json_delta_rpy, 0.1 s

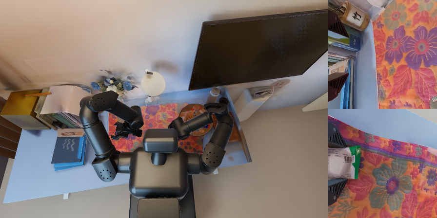R 169 36 17, -14 44 -89, 95 32 1, 58. L 269 327 178, 31 63 -71, -95 22 -23, 67. Camera -154 -27 1282, 47 1 -88, 0 -100 -1

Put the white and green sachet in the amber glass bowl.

{"right": {"position": {"x": 0.0, "y": -0.2, "z": 4.6}, "grip": 0.51}, "left": {"grip": 0.64}}
